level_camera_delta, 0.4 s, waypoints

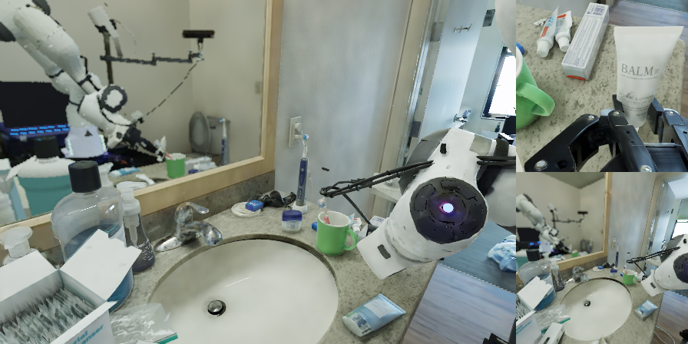R 314 344 507, 31 63 71, 91 1 -41, 28. Camera 411, 1 33 94, 100 -4 0

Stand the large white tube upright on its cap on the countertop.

R505514505528465491472
